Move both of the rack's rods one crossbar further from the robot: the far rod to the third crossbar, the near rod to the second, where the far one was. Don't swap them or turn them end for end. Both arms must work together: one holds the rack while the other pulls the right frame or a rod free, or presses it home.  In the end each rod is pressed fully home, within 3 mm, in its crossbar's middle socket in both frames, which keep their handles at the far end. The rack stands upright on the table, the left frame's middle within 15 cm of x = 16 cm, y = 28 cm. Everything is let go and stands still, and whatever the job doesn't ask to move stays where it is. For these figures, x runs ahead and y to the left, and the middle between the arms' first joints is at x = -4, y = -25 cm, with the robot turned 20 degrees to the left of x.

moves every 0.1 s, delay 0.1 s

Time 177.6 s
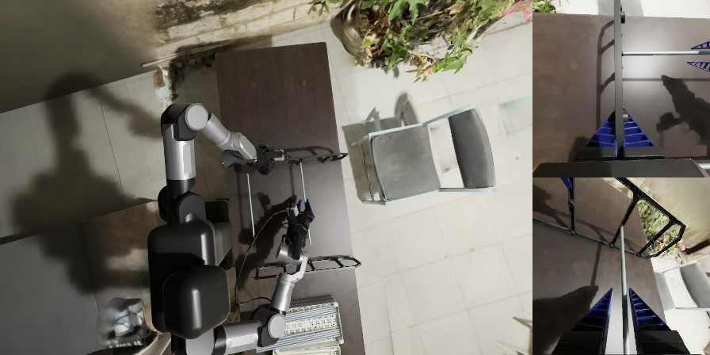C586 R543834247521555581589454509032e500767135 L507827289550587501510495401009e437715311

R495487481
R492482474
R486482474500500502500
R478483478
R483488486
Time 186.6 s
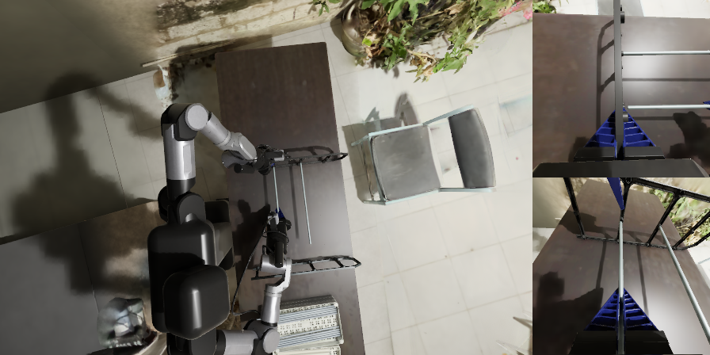C586 R512836237503562578598483510008e493773121 L507827289550587501510495401009e437715311

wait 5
R500499501
R501498503
R500498504
R500499504
R500499502
hold
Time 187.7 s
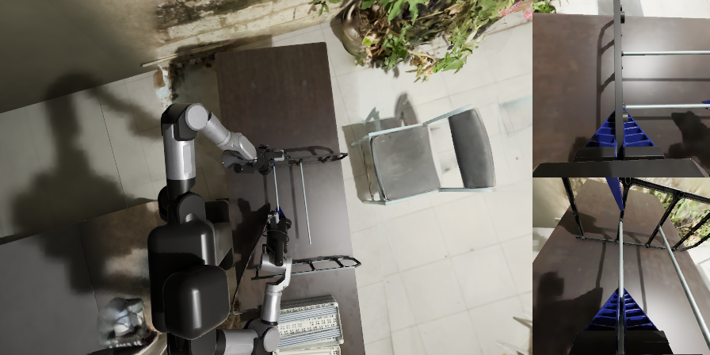C586 R512835239503562578598483510008e494773122 L507827288550587501510495401009e437715311

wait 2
R500499502
R500499503
R500499504
R501500504
R500500503
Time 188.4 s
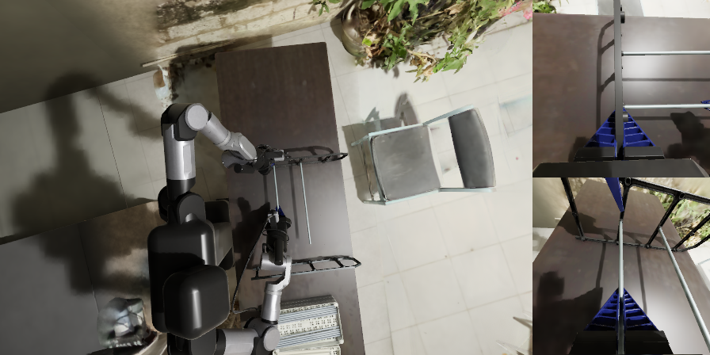C586 R512835240503562578598483510008e494773123 L507827289550587501510495401009e437715311

hold
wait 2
R500499503
R500498505
R500498505
R499498506
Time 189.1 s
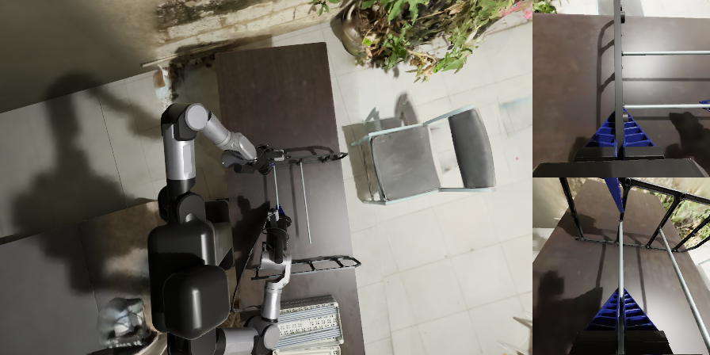C586 R512835241503563578598483510008e494774125 L507827289550587501510496401009e437715311

R499498507
R499497507
R499496507 L500499498
R499496508 L500499497
R499496508 L500499496
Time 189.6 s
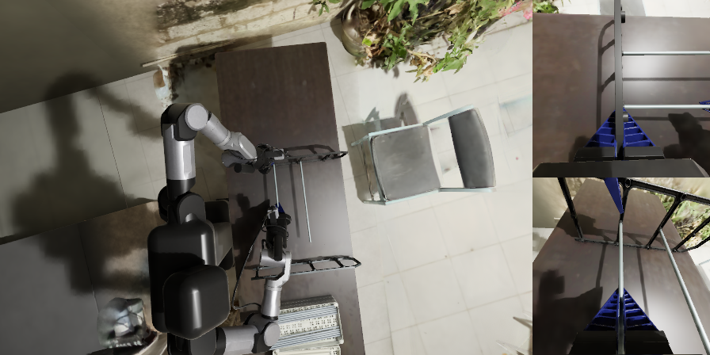C586 R512835243503563578598483510008e494774127 L507827290550587502511496401009e437715311

R499496508 L501500497
R499495509 L501500496
R499495509 L501500495
R500500500500500500493 L500499493
R500500500 L500499492
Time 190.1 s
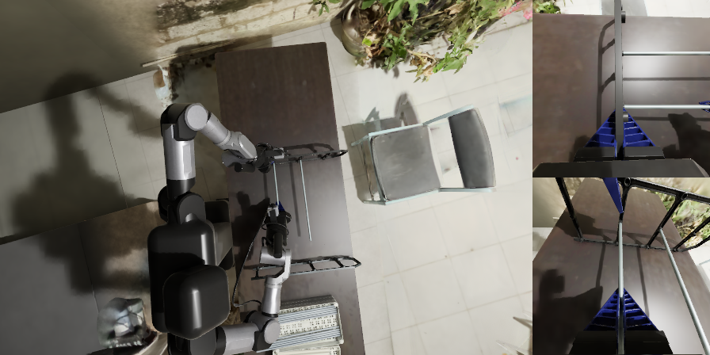C586 R512835245504564577598483510008e494774129 L507827291550587503511497401009e437714311

L501499492
R499499502 L501500493
R499498502 L501500494
R499498502 L501499494
R499498501 L501499494
R499498499 L501500494
R499498497502499500493 L501500494
R498497496 L500500495
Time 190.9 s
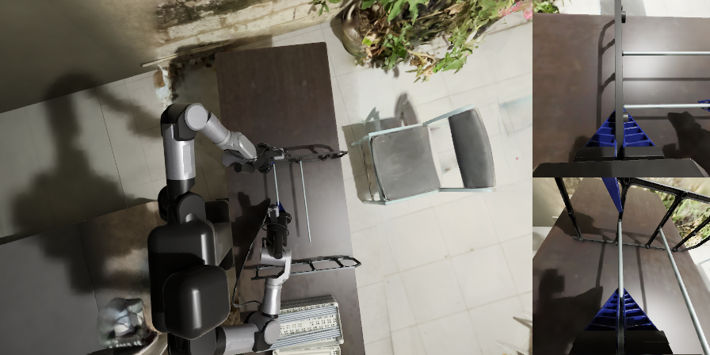C586 R513835244504564577598483510008e494774128 L507827290550587502511496401009e437715311

R498497496502500500493 L500499497
R498497497503500500493
R499497497
R500498499 L501500502
L500500503
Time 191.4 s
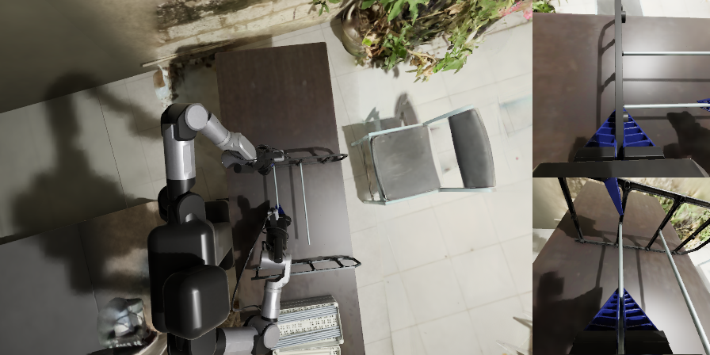C586 R512835242503562579598482510008e494774125 L507827288550587500510495401009e437715311

L500500503
L500500502
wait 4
R500500500500500500525
R500500499500500500525
R500501499500500500518
hold
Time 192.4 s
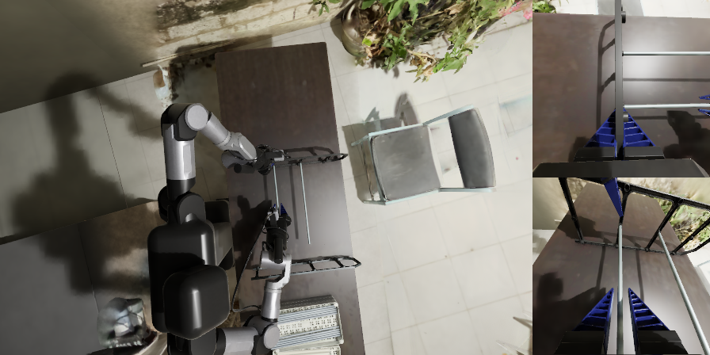C586 R512834242503561579598482510030e494774125 L507827288550587501510495401009e437715311

hold
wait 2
R499497496
R499494492
R500486483
R500481475
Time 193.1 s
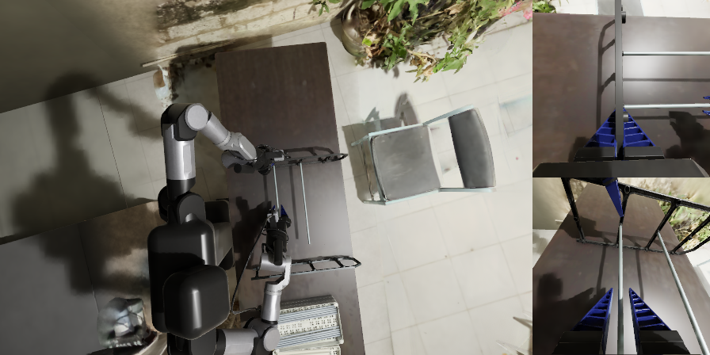C586 R512832239503561579598482510031e494772121 L507827288550587501510495401009e437715311

R501476468498500501500
R501473464497500502500
R504470461496500501500
R505471457495500501500
R506471456495500501500
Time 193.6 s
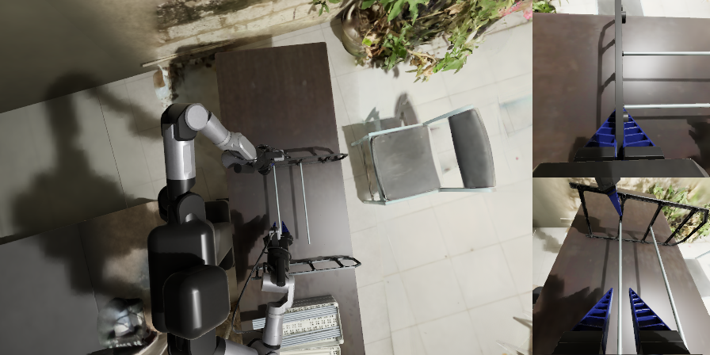C586 R513820220501566575599486510031e495762106 L507827288550587501510495401009e437715311

R507472456494500502500
R506477462494500502500
R506481467495500500500e492482481
R505485470496500501500e491486483
R505489468496500502500
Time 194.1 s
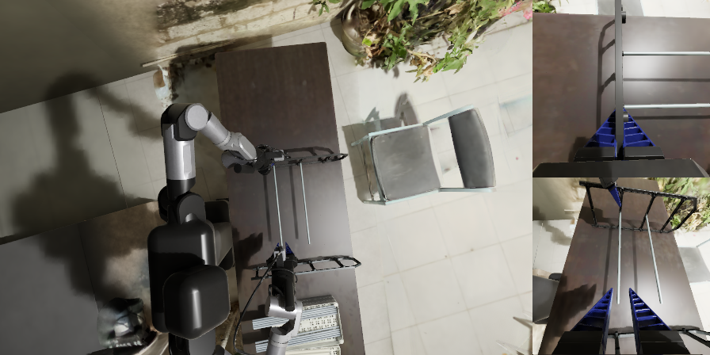C586 R515808199499573568599491511031e493748092 L507827288550587501510495401009e437715311

R506493466495500501500
R505495467495501501500
R504497466495501501500
R504498465495500502500
R505498465495500502500
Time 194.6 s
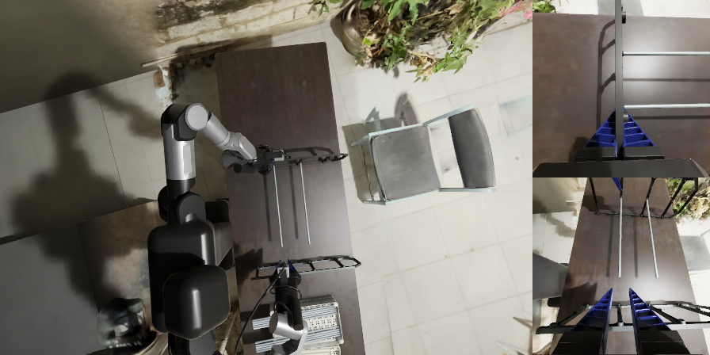C586 R517805182496578562599495512031e487739084 L507827288550587501510495401009e437715311

R506499465496501501500
R505500465496501501500
R505501467496501502500
R504500481e493500495
R503501484499501500507e493503495
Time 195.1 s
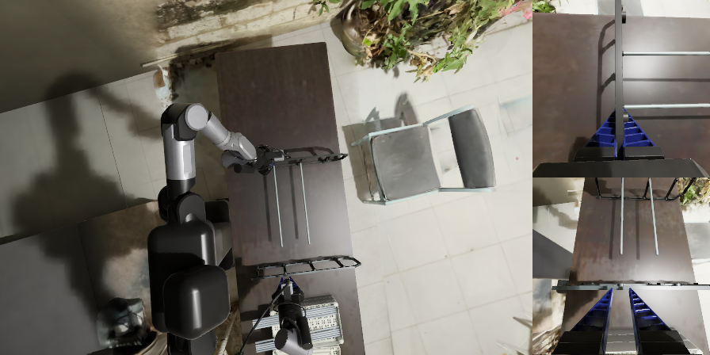C586 R519805165494582556599499511031e481734078 L507827288550587501510495401009e437715311

R502502484499500500507
R502503483
R502502487
R502502489
R502501491499501500500
